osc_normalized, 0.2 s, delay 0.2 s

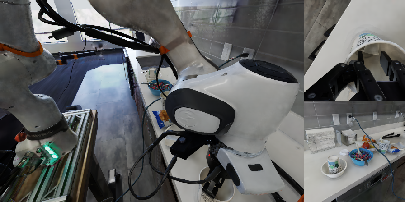R 506 -312 86, 0 0 -100, 82 57 0, 33. Camera 315 -445 496, 17 81 -55, 97 -23 -3

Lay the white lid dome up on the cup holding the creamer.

[-0.001, 0.000, 0.102, 0.000, 0.000, 0.000, 0.23]
